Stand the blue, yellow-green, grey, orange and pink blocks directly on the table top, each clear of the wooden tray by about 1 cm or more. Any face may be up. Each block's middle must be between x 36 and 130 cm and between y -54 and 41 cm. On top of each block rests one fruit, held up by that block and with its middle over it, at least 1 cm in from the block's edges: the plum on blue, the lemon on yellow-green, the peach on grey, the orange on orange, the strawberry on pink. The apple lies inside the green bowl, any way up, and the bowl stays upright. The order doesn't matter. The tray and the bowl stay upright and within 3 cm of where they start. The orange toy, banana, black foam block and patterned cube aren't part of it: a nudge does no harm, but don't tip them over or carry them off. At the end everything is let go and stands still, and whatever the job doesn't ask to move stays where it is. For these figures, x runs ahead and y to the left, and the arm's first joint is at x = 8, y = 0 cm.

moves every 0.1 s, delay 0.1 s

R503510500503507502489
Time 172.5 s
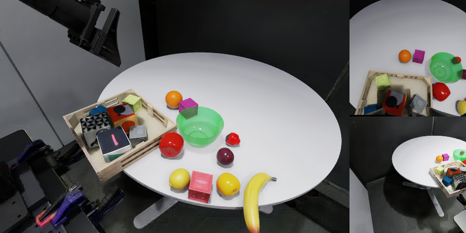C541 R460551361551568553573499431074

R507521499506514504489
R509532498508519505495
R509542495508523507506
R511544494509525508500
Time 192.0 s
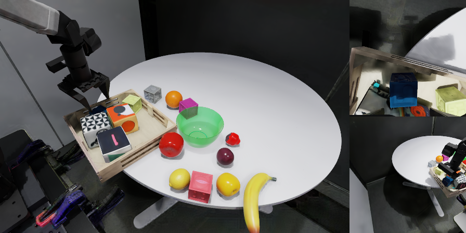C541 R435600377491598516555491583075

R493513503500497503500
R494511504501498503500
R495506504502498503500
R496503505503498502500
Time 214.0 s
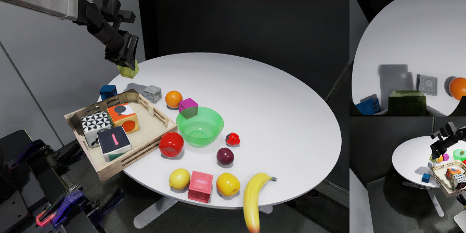C541 R455580417527572564592500462051

R486520528491498504500
R486523527491498504500
R487522530492498504500
R489527526492499503500
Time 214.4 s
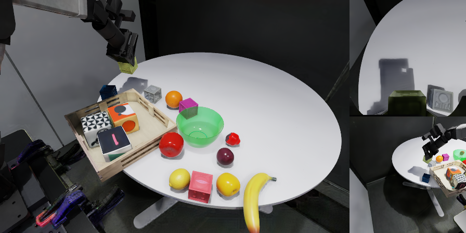C541 R452584427522575562594501465051

R490534522491500503500
R492542512490500503500
R495547506490500503500
R497548500490501503500
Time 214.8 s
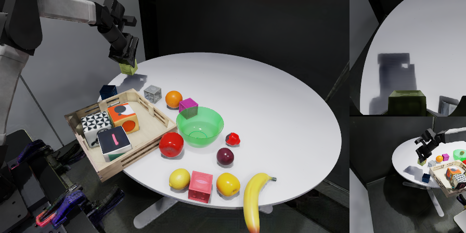C541 R449594436519579558595501467051

R499543499491501502500
R499532499493501501500
R499525498494501501500
R498520497495501501500
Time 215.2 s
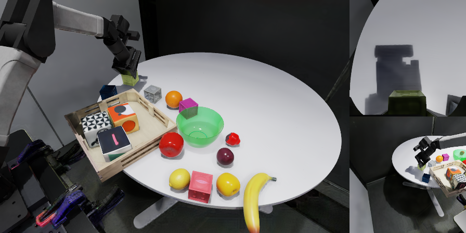C541 R449606436517583553594501467051

R498519498496501501500
R498520497496501501500
R498520497495501501500
R498520497496501501500
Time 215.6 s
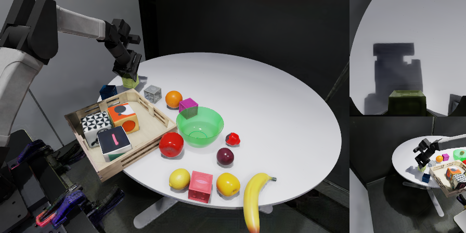C541 R449609435517584551594501467051

R498519497496501501500
R498517497496501501500
R498517497496501501500
R498516498496501500500
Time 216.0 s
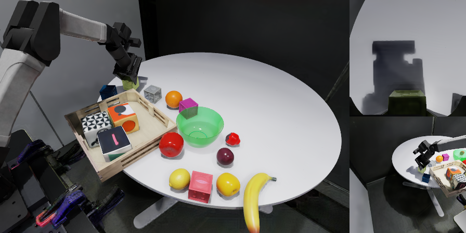C541 R449611435516585550594501467051

R498513498497500500500
R499509499
R499506500
R499506500
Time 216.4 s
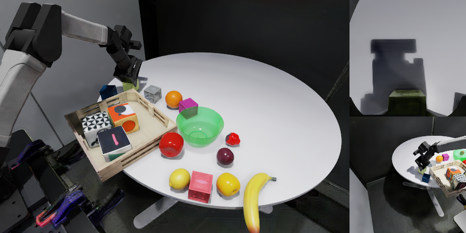C541 R449613434516586549594501467051

R499506500
R499506500
R499505499
R499503499
hold
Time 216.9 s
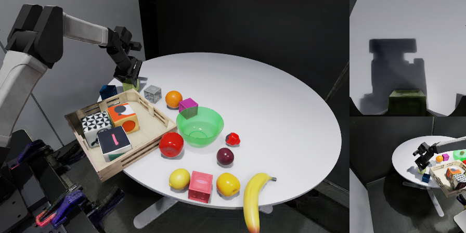C541 R449615435516586548594501467051

hold
hold
R499501498
hold
